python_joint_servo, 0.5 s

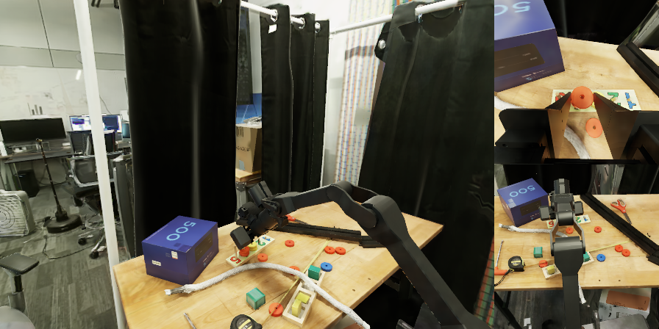R joints -4 134 106 -18 -4 -5, 614 -27 82, 70 3 -72, 5 -100 1, 33. Camera 51 474 541, 71 -65 -25, -68 -73 -3
arm.servo_j([-0.064, 2.338, 1.852, -0.315, -0.073, -0.087])
arm.gripper.move(0.033)

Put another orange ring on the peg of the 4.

arm.servo_j([-0.065, 2.363, 1.855, -0.293, -0.086, -0.094])
arm.gripper.move(0.026)
